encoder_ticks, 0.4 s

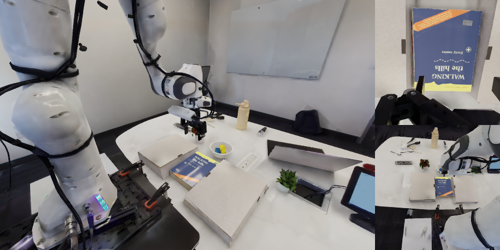R joints -10 10 7 -145 -4 156 -1, 463 -14 252, 0 0 -100, -2 100 0, 88. Camera -16 -464 644, 63 64 -44, 70 -71 -2
1935,2165,2132,400,1999,3819,2038,88

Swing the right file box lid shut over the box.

1933,2156,2134,389,2003,3822,2036,88
